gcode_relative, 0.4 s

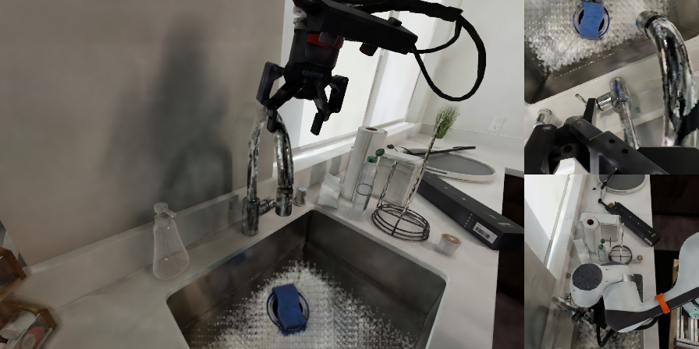R 554 228 342, 15 6 -99, 24 97 9, 88. Camera 271 487 434, 75 -52 -42, -55 -83 5

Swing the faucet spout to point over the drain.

G91 G1 X2.5 Y-23.6 Z-0.5 A-1.4 B-0.6 C8.3 S87.1
